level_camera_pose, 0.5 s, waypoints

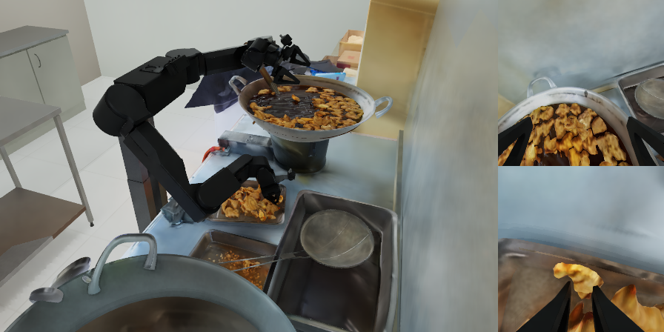R 102 908 1095, 33 94 4, 11 0 -99, 21. L 181 443 1214, 88 35 -32, -43 31 -85, 99. Camera 924, 0 56 83, 100 0 0
R525727524533594504511500401021 L545611553588535468457531415099

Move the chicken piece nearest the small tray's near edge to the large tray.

R526718524535594505511501401018
